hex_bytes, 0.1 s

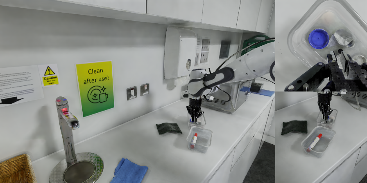R 370 488 905, 5 100 3, 47 0 -88, 16. Camera 523, 0 30 95, 100 1 0

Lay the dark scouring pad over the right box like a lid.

7DF81F6E8817814828D22
